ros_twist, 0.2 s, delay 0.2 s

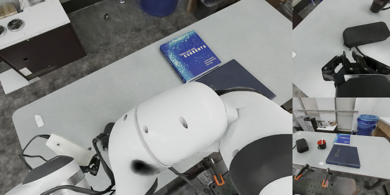R 476 453 72, 27 -42 -86, -84 -55 0, 28. Camera 314 316 768, 33 -20 -92, -52 -85 0

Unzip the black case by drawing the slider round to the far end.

twist: {linear: {x: -0.049, y: -0.043, z: -0.059}, angular: {x: -0.01, y: 0.03, z: 0.10}}
gripper: {position: 0.028}
